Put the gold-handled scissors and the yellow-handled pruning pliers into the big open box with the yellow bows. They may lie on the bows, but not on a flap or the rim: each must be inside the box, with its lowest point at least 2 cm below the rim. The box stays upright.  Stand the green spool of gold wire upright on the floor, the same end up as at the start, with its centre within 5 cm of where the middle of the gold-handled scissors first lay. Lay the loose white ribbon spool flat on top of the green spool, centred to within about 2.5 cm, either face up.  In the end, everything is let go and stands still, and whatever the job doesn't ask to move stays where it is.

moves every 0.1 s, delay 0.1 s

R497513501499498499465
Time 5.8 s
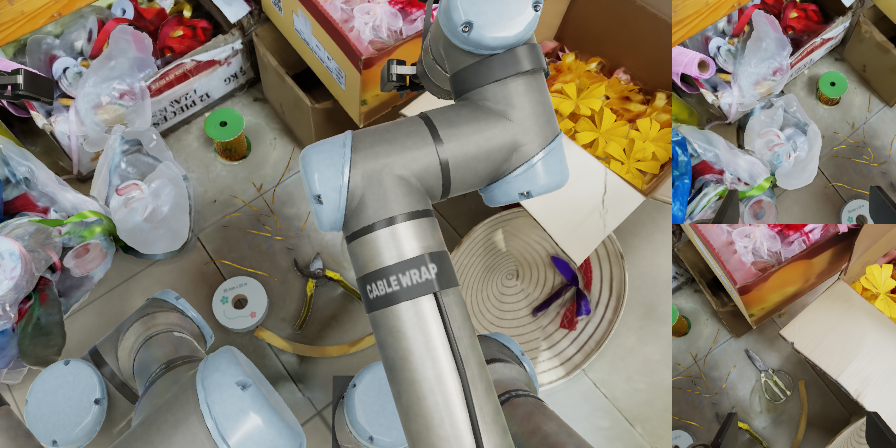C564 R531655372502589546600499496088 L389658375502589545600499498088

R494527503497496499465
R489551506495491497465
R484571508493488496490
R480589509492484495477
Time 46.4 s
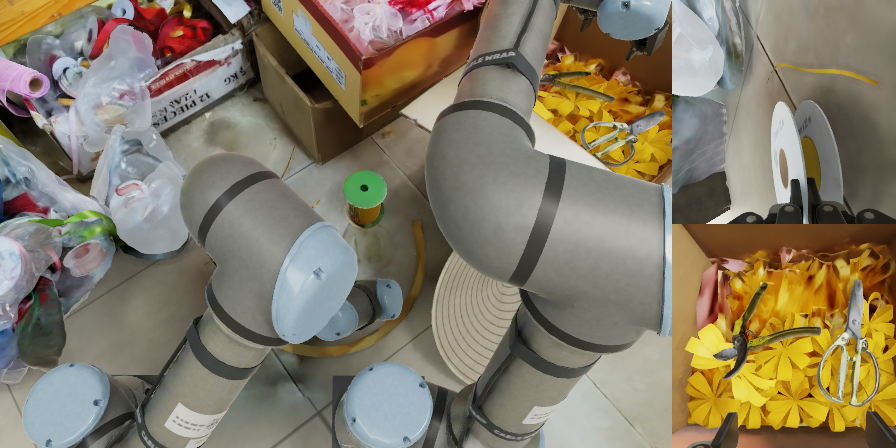C564 R612688422519597517567500426087 L451791346414549516548587490006

L500463501503500512500
L500475501502500508500
L501485501501500504500
L501492501
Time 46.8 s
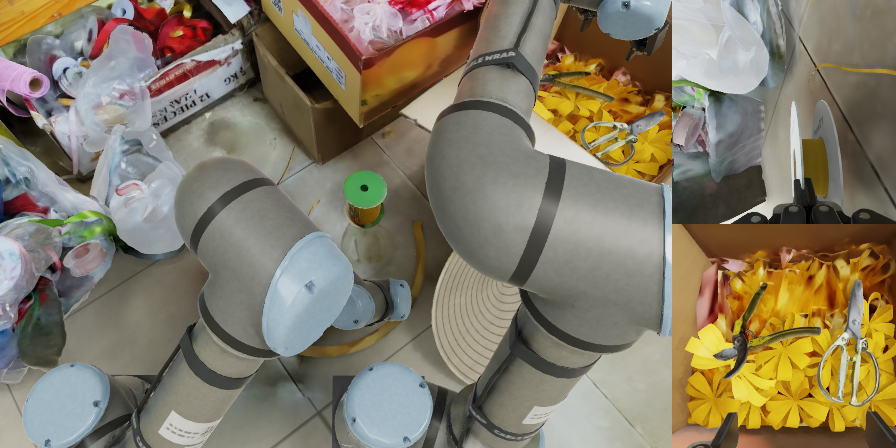C564 R612688422519597517567500426087 L451781346409538517537592493003

L501496500
L501498500
hold
hold
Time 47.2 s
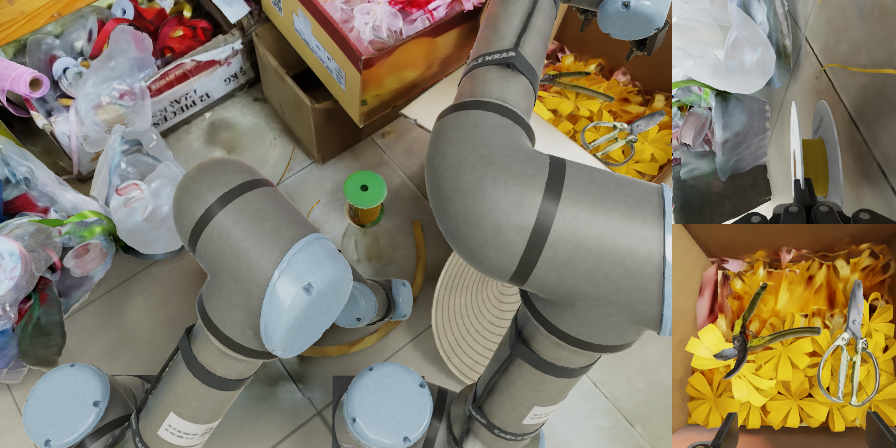C564 R612688422519597517567500426087 L451780346409538517537593493003

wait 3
L504497512499507497498
L508493524498513494498
L514487540496522490498
L520481552495529487498
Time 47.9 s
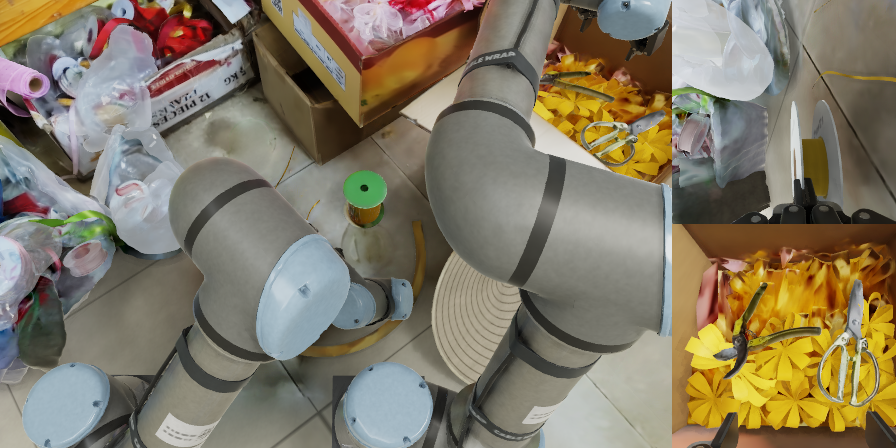C564 R612688422519597517567500426087 L452779348411540521539592490003

L525476558495534487498
L528472560495537487498
L531468557496538489498
L532465554497538491498
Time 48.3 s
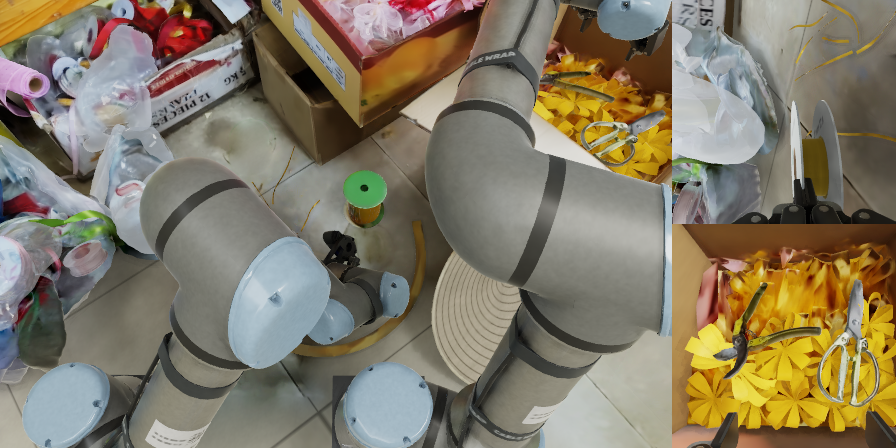C564 R612688422519597517567500426087 L459775361425551541545586475003

L534463550499539494498
L535461546500539495498
L537460543502540497498
L538461541503541498498
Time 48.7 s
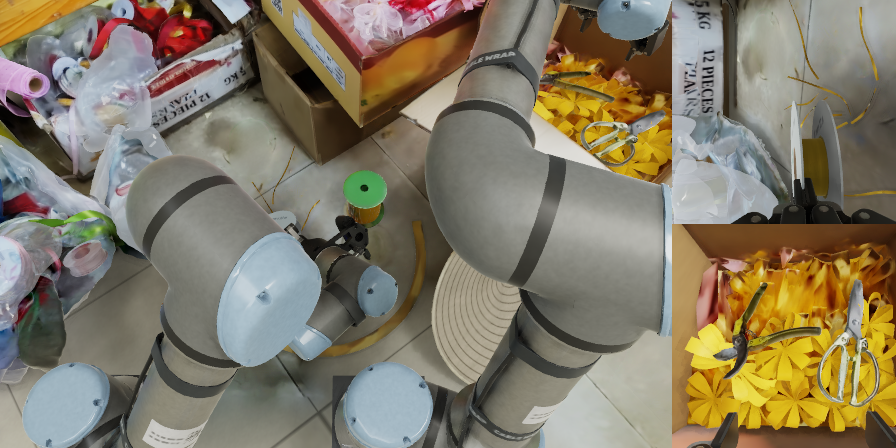C564 R612688422519597517567500426087 L469765375448558563539582457003

L540463539505543500498
L541463537508544500498
L544467535512546502498
L547470532515547502498
